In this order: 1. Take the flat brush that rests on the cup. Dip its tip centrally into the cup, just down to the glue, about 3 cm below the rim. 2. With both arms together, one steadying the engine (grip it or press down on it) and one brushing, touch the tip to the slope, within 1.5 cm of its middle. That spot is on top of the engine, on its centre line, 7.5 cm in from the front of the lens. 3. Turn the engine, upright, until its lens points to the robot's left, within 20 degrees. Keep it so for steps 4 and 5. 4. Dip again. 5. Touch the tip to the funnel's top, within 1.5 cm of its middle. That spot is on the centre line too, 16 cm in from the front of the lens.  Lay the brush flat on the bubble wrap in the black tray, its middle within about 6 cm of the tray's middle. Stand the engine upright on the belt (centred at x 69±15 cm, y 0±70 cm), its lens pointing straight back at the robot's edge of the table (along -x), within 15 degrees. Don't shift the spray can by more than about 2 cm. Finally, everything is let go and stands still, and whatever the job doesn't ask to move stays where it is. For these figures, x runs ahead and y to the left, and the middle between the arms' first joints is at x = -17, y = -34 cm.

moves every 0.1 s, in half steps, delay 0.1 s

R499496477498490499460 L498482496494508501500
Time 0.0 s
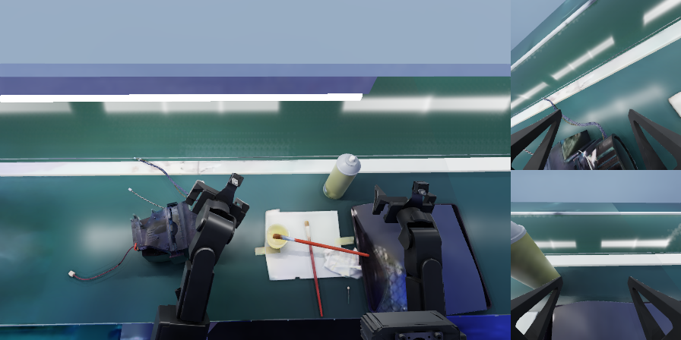C562 R601697344501537593600499500099e616707226 L482698340496564577587540471099e452699238

R499496453496478499460 L495466489488514504500
R503488419496464495460 L474438489487522511500
R503486402496456492471 L470422486486530510500
R481490416496452492487 L451440483485530514500
R461494438496452492500 L447460482484530513500e386400515
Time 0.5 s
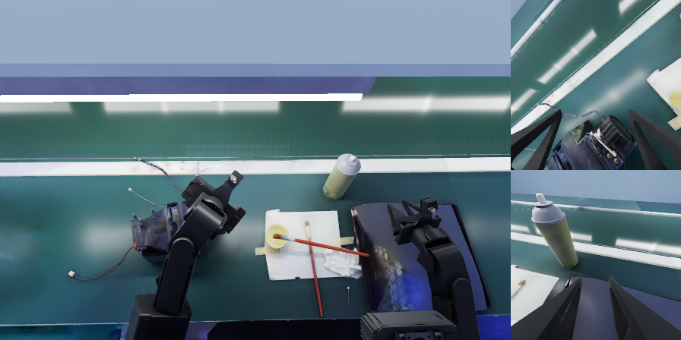C562 R597696327471542586594497533037e631701217 L481690334512577563575534444099e440689242

R442500457496450495500 L444484475479530512500e383386503
R432506461495448497500 L437496475477532518500
R429514465493450495500 L445504478475530512500
R432514471493450495500 L446506479473528510500e433394509
R432518471492450494500 L440504477474528513500e435382513
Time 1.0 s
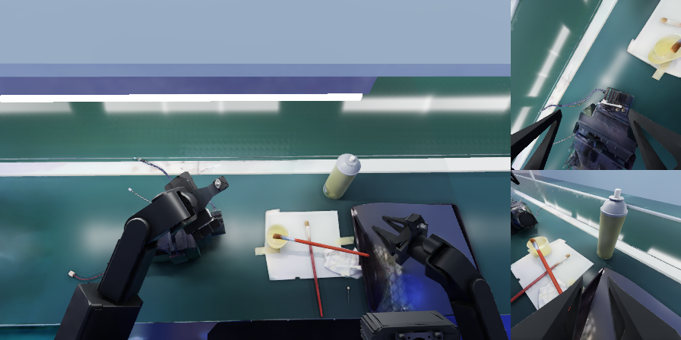C562 R580696316437544563569496572037e646694221 L473688325525588540550524417099e419667244

R438520473493450493500 L430500475474528516500
R435520471491450496500 L442502478475528512500
R438520473492452494500 L446504479475528512500e477422523
R443520477492456494500 L446502484476524510500e478420524
R447518477492460494500 L441498483479520512500
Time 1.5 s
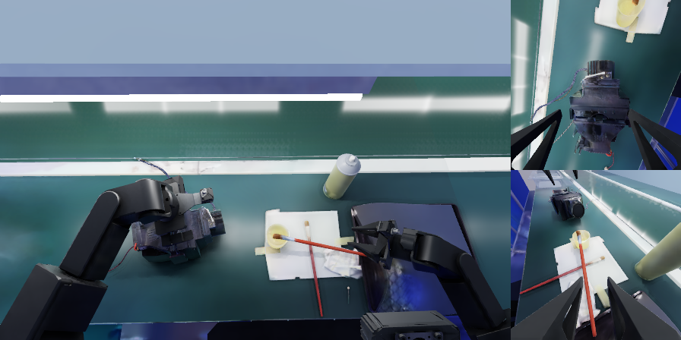C562 R561699308418551525528497596037e651690238 L461687316524597510518506402099e410646249

R463516486493472495500 L460502491484512508500
R476514493494480498500 L472504495489508505500
R489510495496490499500 L480498501e494466508
R497508500 L483498503e493470503
R500506500 L480496503501496506500
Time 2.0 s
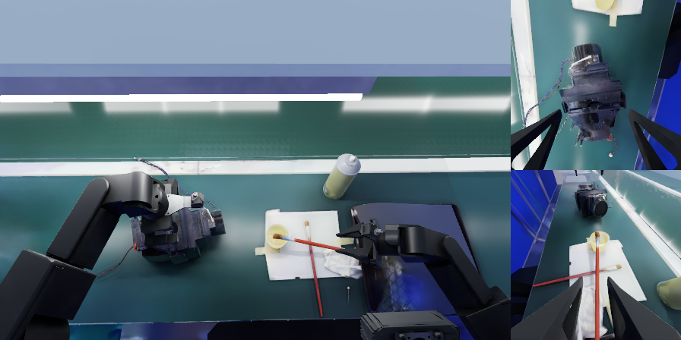C562 R557700306416552514515498599037e650690247 L457688314522598502510500401099e409639252

R500506500 L488498504
R500506500 L490498503
R500506500 L490498503
L490498503
L493498503
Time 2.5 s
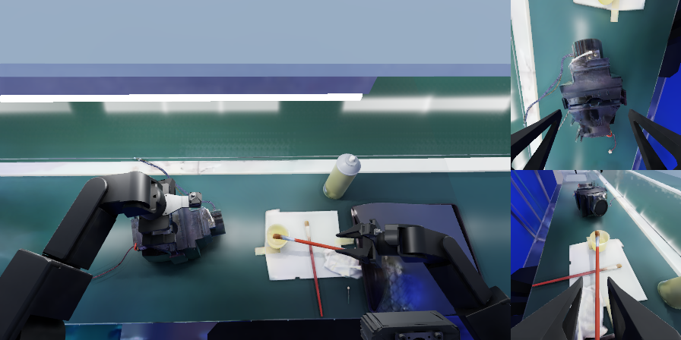C562 R557701306416553514515499599037e650690247 L457688315521598502511500401099e409637251

L496498502
hold
hold
R495512504 L497500500500510500500
R488526506 L494500501500520503500
R486546510498502499500 L496502502500532503500
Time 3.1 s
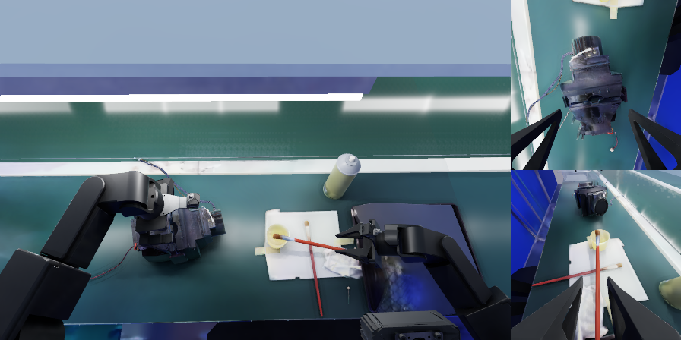C562 R557703306416553514515499599037e649690247 L454687315519598502505501400099e409636253

R483556507 L500506500500544500500e507480535
R489554505 L506508502498548499500e510480541
R495550497 L496504502499548504500
R499536494 L502506504500546500500
R499526494 L507488493498550499500
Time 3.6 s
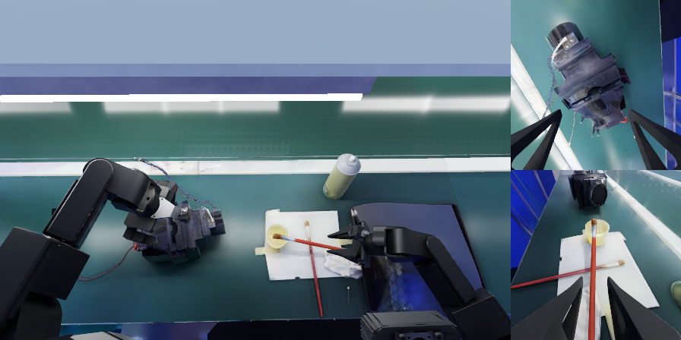C562 R555713308416553514516499599037e645693246 L452690316518598495467502406099e410626259

R498514499 L503488485502558504500
R498508496 L516496474499562502500e508436516
R498504496500502500463 L524500473498564499500e510426517
R498504496500502500463 L505500472497558508500
R498502496500500500477 L500508473495552507500
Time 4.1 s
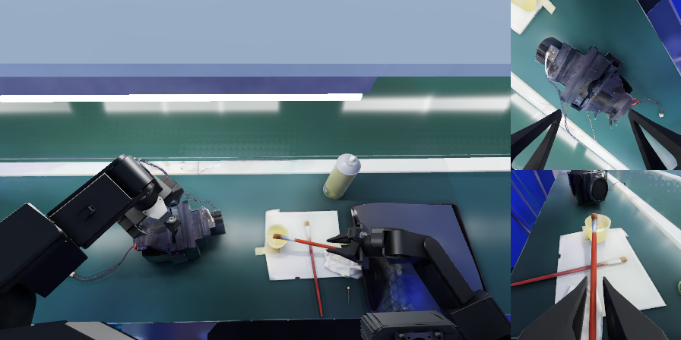C562 R555715308416553514516499599008e645694246 L449688316511599494428503431099e412610263

R497500498502500501493 L503510475496552502500
R498500499502502501493 L502506480496552502500
R498500499500502500493 L498506479498550503500
R500492497500500507493 L501506481499550502500
R500482497501500516493 L501506481499548502500
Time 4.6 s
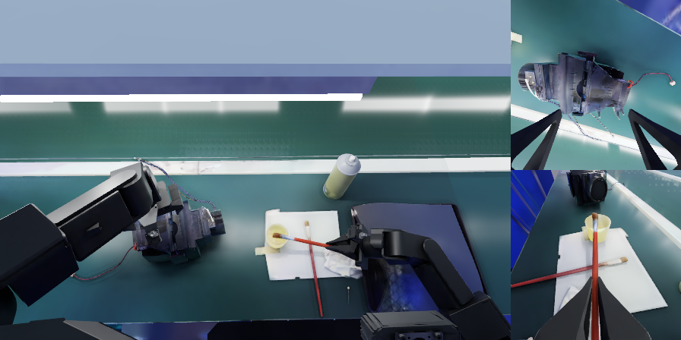C562 R554714308415551515517499599008e644695245 L446688315504600491405501470099e412604263

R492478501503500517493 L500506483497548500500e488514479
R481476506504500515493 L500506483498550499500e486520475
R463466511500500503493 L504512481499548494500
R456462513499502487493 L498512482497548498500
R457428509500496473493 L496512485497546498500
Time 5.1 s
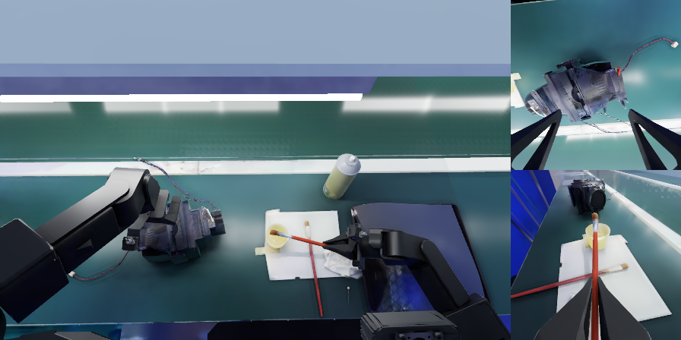C562 R550712309415551515519502598008e641695248 L446688313500600492401501516099e410605257

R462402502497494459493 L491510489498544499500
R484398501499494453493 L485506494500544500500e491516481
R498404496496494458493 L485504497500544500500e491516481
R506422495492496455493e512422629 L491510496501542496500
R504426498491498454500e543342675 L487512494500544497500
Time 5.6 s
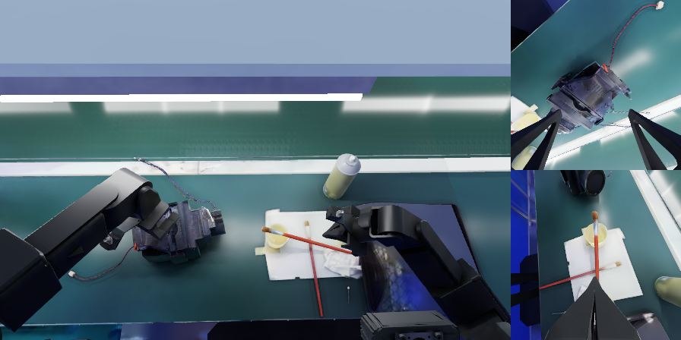C562 R548694309443582506523508597000e639684272 L443689312497600494418501557099e408606254

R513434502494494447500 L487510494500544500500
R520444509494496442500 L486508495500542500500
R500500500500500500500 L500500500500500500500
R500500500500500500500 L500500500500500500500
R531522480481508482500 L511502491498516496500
